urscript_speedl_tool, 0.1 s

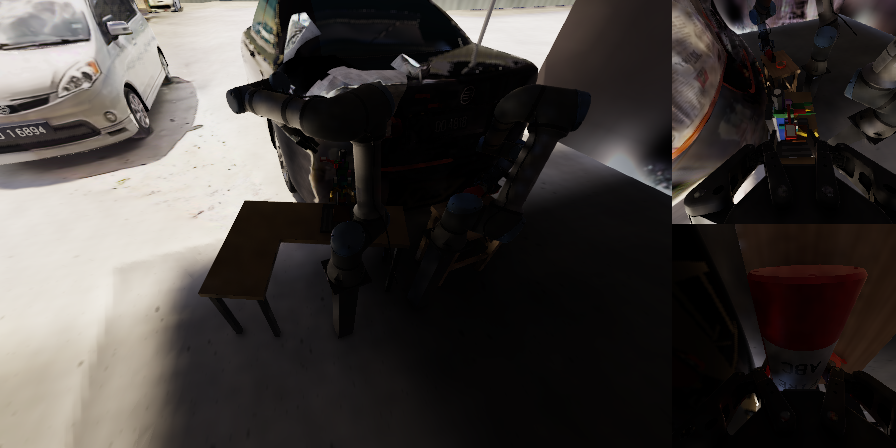R 809 874 1101, -44 89 -15, 34 1 -94, 71. L -89 538 997, 70 71 -4, -6 0 -100, 49. Camera 1448, 0 71 70, 100 0 0

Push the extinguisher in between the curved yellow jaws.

speedl(in_tool([0.007, -0.001, 0.014, 0.00, 0.00, 0.00]), a=5) # right
rq_move(164) # right
speedl(in_tool([0.000, 0.000, 0.000, 0.00, 0.00, 0.00]), a=5) # left
rq_move(112) # left
